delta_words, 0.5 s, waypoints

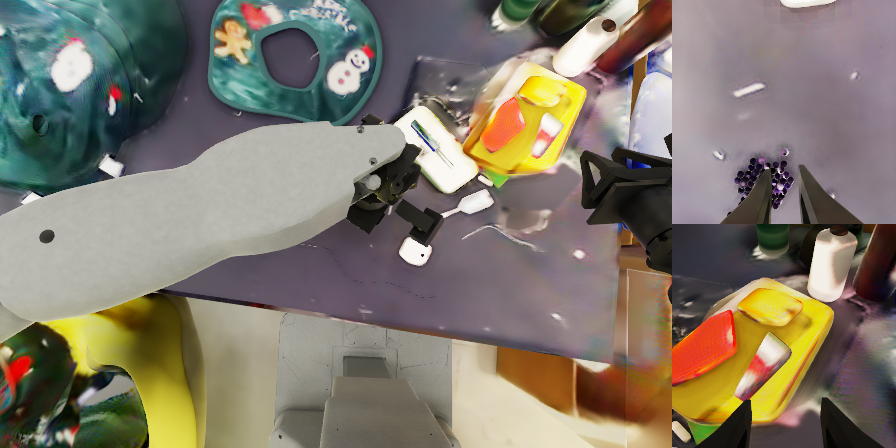R 353 458 147, -5 57 82, 100 0 6, 39. L 34 530 101, 0 100 0, -57 0 -82, 16. Camera 583, -2 99 12, 100 3 0

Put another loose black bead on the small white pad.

R right 0 open 2 L left 10 down 43 away 6 tipaway 0 open 1
